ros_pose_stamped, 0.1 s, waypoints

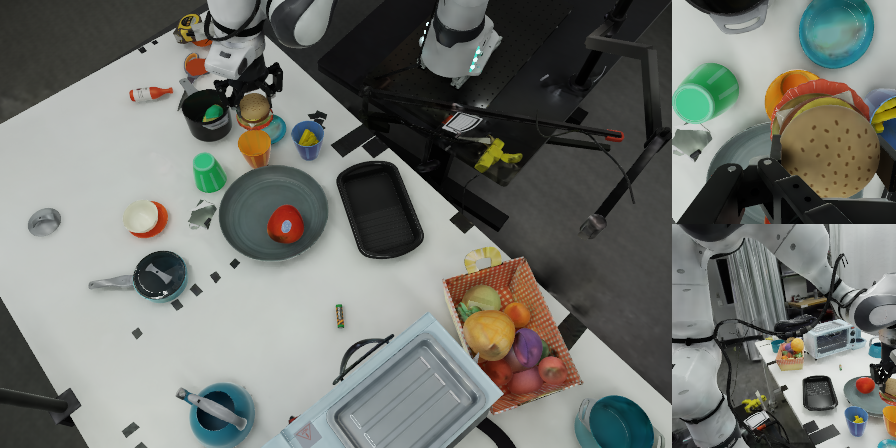R 508 -194 192, 3 2 -100, -89 46 -2, 64. Camera 968 416 1081, -35 -29 -89, -63 77 0
pose: {position: {x: 0.5076, y: -0.1939, z: 0.1920}, orientation: {x: -0.520, y: 0.854, z: 0.000, w: 0.020}}
gripper: {position: 0.0645}

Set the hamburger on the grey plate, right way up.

pose: {position: {x: 0.5774, y: -0.1330, z: 0.1367}, orientation: {x: -0.505, y: 0.863, z: 0.001, w: 0.001}}
gripper: {position: 0.0244}
